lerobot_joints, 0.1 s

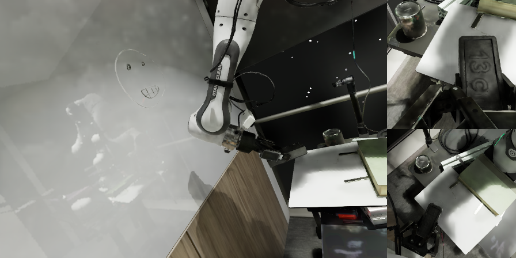R joints 5 34 1 -109 -14 96 -9, 413 -15 115, -69 -30 -66, -39 92 0, 49. Camera 214 601 445, 63 -75 -18, -74 -52 -43
{"j1.pos": 5.0, "j2.pos": 34.1, "j3.pos": 1.1, "j4.pos": -109.0, "j5.pos": -13.8, "j6.pos": 95.7, "j7.pos": -9.2, "grip.pos": 56}

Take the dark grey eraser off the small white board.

{"j1.pos": 7.6, "j2.pos": 32.5, "j3.pos": 2.1, "j4.pos": -98.0, "j5.pos": -10.3, "j6.pos": 86.1, "j7.pos": -5.1, "grip.pos": 11}
